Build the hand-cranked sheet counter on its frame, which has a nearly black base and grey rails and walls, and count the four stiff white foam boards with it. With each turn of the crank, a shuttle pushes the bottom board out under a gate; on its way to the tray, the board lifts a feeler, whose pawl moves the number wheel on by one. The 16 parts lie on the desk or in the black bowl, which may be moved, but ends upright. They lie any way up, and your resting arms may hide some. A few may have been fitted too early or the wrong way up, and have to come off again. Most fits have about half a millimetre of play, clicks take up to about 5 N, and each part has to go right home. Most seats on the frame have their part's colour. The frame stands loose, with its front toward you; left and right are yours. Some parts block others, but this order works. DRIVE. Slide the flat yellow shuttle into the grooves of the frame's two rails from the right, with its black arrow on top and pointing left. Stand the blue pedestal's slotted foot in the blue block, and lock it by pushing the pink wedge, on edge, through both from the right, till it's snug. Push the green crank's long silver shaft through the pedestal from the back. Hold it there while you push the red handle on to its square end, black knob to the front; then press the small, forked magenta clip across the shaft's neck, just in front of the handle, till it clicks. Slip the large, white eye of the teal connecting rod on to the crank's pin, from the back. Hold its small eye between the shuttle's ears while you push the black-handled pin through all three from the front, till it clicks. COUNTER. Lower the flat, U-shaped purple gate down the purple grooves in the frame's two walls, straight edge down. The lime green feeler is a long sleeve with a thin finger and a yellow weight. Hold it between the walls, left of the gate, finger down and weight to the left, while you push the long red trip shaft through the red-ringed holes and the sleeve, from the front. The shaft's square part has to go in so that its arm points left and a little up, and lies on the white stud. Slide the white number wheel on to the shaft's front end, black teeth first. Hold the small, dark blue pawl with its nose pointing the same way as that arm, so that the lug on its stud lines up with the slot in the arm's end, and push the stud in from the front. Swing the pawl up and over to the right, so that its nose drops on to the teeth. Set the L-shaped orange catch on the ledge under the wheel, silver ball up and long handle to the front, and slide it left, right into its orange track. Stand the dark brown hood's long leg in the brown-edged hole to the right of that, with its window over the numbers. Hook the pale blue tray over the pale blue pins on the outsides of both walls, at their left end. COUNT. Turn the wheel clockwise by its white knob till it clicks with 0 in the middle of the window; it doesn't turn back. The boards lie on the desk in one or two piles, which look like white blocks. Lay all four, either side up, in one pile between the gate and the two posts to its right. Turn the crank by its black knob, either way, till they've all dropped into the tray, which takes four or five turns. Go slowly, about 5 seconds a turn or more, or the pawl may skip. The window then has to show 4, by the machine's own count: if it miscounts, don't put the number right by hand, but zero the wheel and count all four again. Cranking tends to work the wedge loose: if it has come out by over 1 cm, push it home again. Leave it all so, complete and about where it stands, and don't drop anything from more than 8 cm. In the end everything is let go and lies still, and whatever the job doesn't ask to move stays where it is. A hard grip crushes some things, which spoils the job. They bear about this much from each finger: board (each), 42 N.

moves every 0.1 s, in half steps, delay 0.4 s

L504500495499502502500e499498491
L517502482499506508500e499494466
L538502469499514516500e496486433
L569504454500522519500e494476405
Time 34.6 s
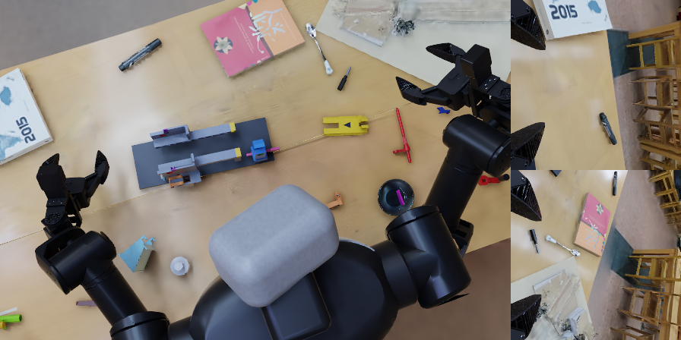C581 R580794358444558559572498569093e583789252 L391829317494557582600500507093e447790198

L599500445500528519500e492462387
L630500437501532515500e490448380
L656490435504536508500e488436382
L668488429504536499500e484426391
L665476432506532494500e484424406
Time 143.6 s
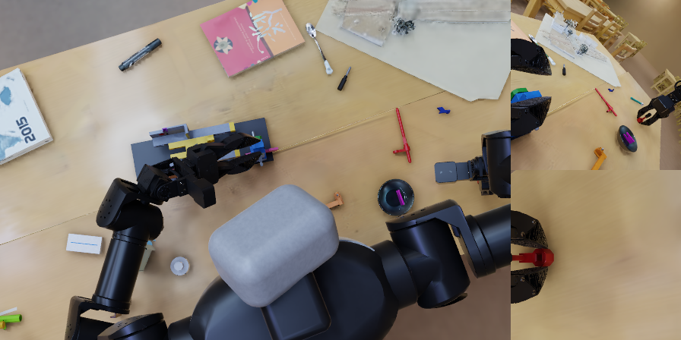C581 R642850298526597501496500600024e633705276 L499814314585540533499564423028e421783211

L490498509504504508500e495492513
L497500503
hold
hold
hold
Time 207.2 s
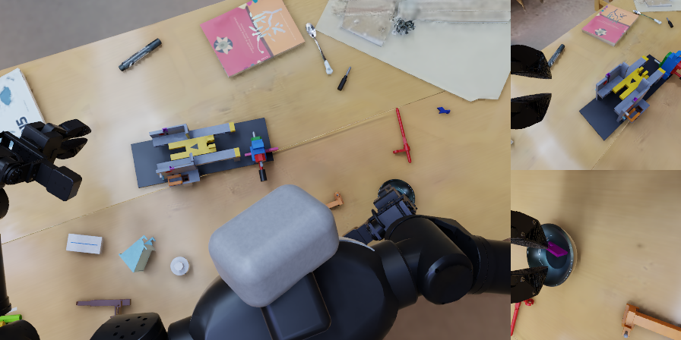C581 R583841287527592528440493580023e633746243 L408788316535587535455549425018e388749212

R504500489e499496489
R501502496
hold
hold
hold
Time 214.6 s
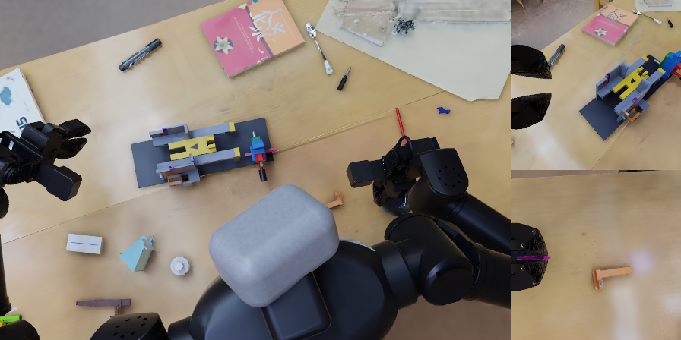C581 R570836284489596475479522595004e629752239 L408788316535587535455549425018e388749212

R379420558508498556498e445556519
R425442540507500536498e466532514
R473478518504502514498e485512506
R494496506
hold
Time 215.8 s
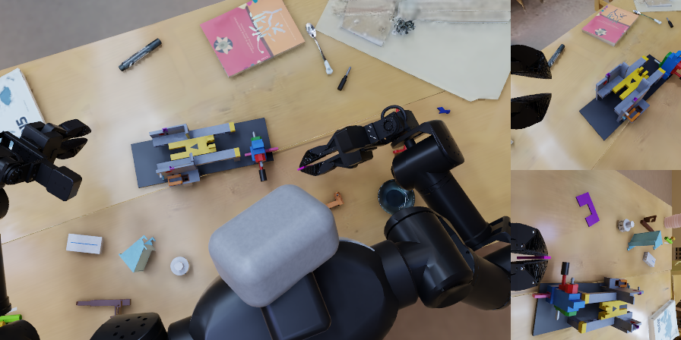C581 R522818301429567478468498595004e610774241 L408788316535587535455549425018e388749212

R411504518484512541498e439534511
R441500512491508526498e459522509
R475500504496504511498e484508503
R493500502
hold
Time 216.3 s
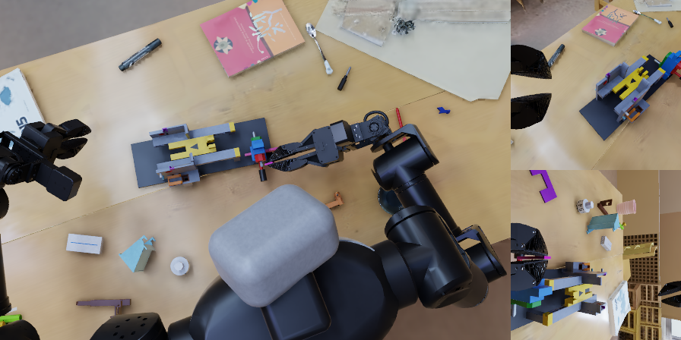C581 R502820305408534479478499597004e599782242 L408788316535587535455549425018e388749212

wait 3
R502504501
R502508501
R503508499501498498498
R503506499
R502506501
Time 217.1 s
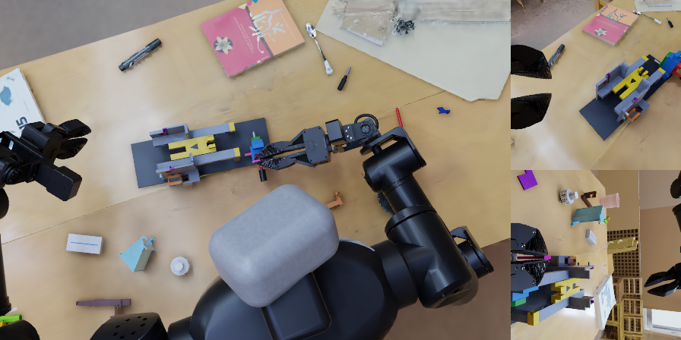C581 R496820306405526481480500598004e595784243 L408788316535587535455549425018e388749212

R503506499
R503506499
R503506499
R503506499e510496508
R503506499e510496508
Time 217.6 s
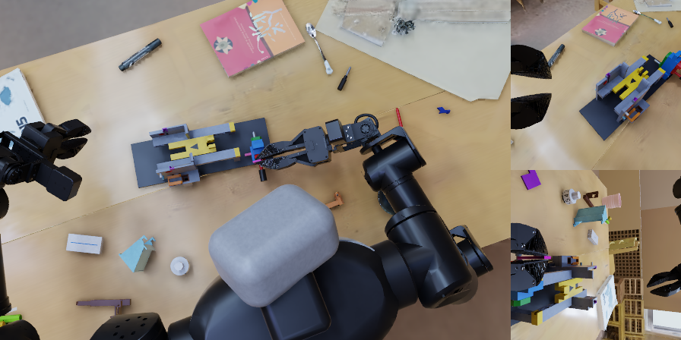C581 R497822306406526481480500598004e594784244 L408788316535587535455549425018e388749212

R503508499
R502506501
hold
hold
hold
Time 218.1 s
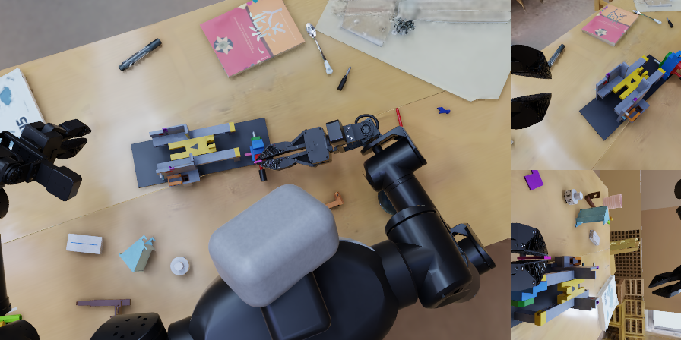C581 R497823306406527480480500598004e595784245 L408788316535587535455549425018e388749212

hold
R501504498
R503508499
R503506499
R503506499
R504510499
R504510499
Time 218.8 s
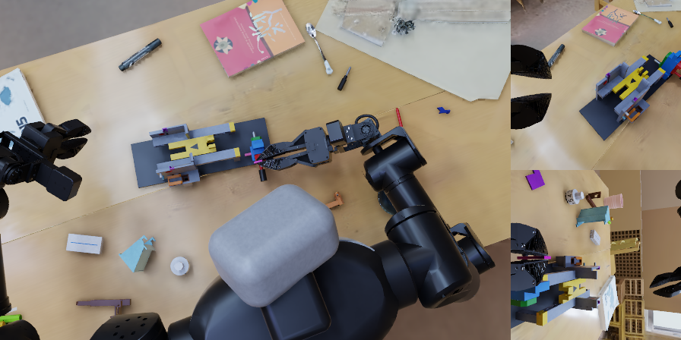C581 R497824306406527481480500598004e595784245 L408788316535587535455549425018e388749212

R504514499497500497498
R505514498
R505510498
R503506499
R503506499
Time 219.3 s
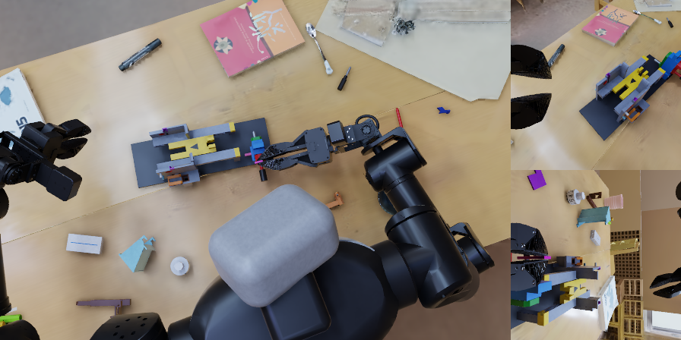C581 R498825306406526480480500598004e595784245 L408788316535587535455549425018e388749212

R503506499
R503506499
R503506499
R503506499
R503504499
R503504499
R503506499
R503506499
R503504499
R503504499
R503506499
R503506499
R500502500500500500514
R500500500500500500507
R502498501
R505496504
R509494505
R509494503
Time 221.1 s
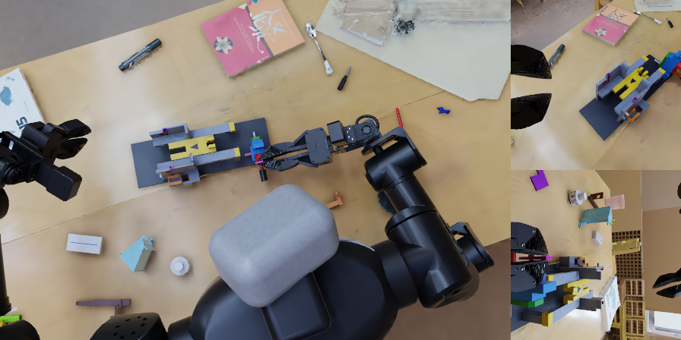C581 R498826306406527480479501598008e595784245 L408788316535587535455549425018e388749212

R508494503
R506492502
R508492503
R508490503
R506490502
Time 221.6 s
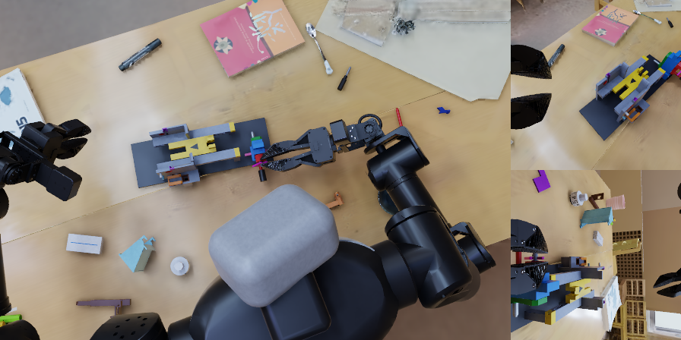C581 R500826306406527480479501598010e596784245 L408788316535587535455549425018e388749212

R501492503
R499494502
R497494501
R497492501
R497492501
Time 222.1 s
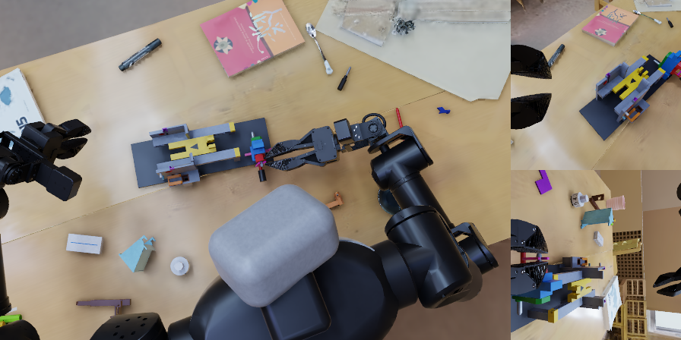C581 R502826307406527480479501598010e597783245 L408788316535587535455549425018e388749212

R497494501
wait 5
R510504520510494495500e502500524
R529514557529482483500e507496566
R537514570532480479500e508492577
R519502543517490489500e504494544
R504504508
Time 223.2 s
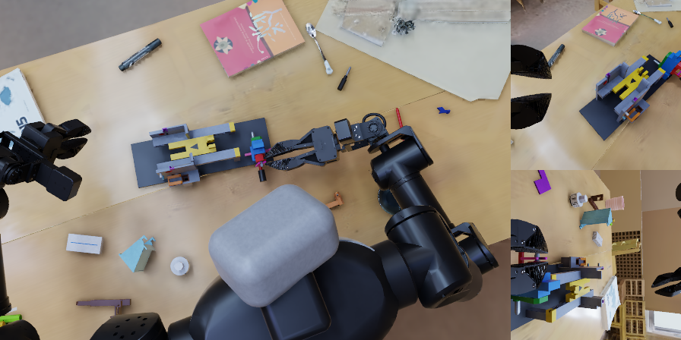C581 R502825307406527479478499598010e597783246 L408788316535587535455549425018e388749212

R499504496
hold
hold
hold
R501508503503498497500e499500508
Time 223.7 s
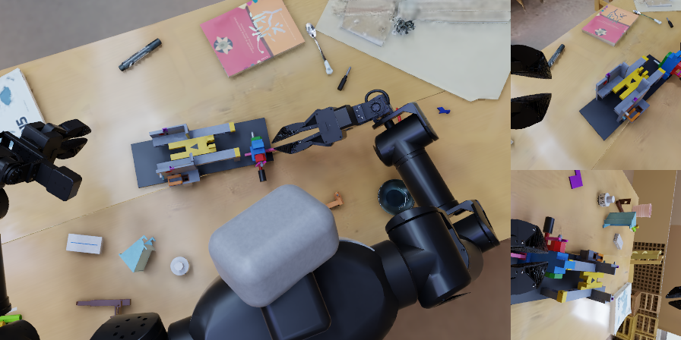C581 R507827317411540476469487594010e598782257 L408788316535587535455549425018e388749212

R501522515512488489500e496498530
R505538534525476477500e493492563
R517550555537468466500e491484588
R539558577544462458500e490472602
R570558598545460448500e489458612
R600546621545460442500e491446611
R625526634544462439500e492438603
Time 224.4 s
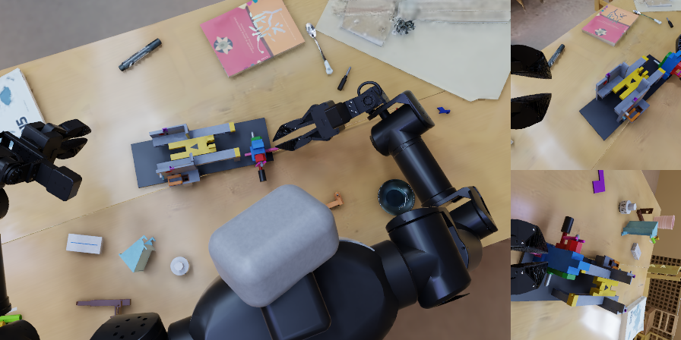C581 R509834321421554472455480587010e597781266 L408788316535587535455549425018e388749212

R642506635537470441500e497436588
R640488622531478447500e499438571
R617478597523484457500e500450551
R571480558513490475500e498468529
R526490522503498491500e498486512
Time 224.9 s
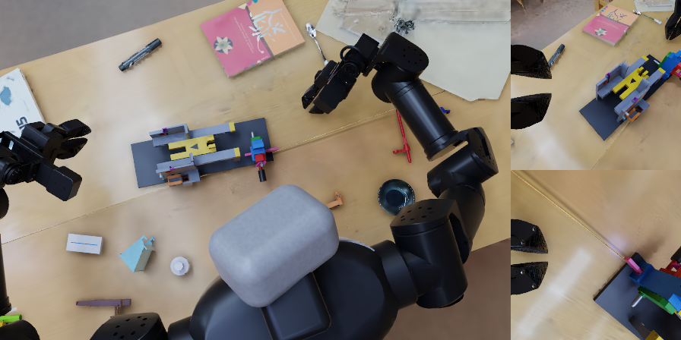C581 R534847348470593481418485555010e595770291 L408788316535587535455549425018e388749212

R505498504
hold
hold
hold
hold
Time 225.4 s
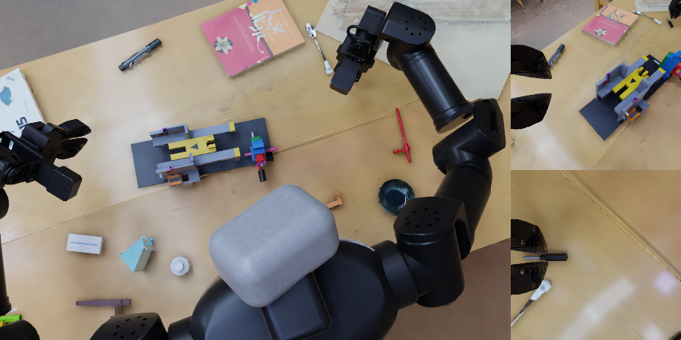C581 R555843365497600493411500546010e595760301 L408788316535587535455549425018e388749212

R498508499499500502519
R499512497499498502519
R501514498500498500514
R498512499500500500505
R498508499
R498508499
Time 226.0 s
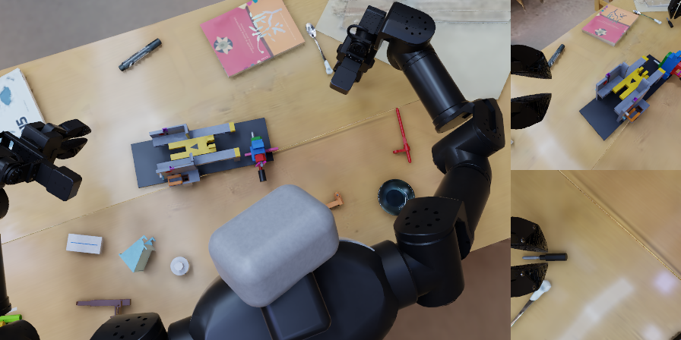C581 R555844365496600492411500546019e595760301 L408788316535587535455549425018e388749212

R498508499
R498510499
R498510499
R498508499
R498508499
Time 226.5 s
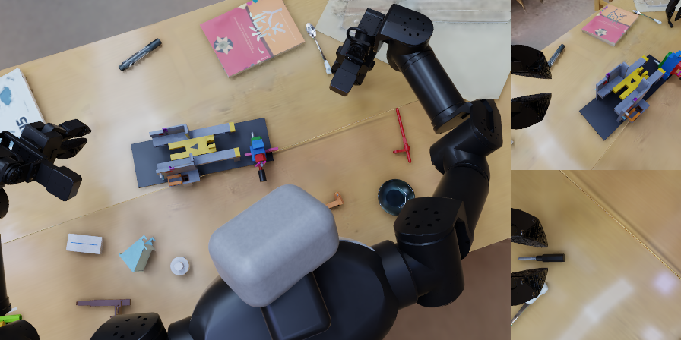C581 R555847364496600492411500546027e594761301 L408788316535587535455549425018e388749212

R498506499
R498506499
R498508499
R498510499
R498506499
